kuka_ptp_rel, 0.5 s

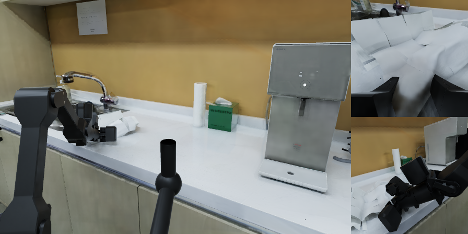R joints 37 121 71 24 2 0, 460 345 15, 73 52 -43, 59 -81 2, 36. Camera -128 -426 381, 81 51 -29, 54 -84 0

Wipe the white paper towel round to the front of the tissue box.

PTP_REL {A1 1.23, A2 -1.75, A3 -3.12, A4 1.35, A5 1.12, A6 0.49}
GRIP(36.0)
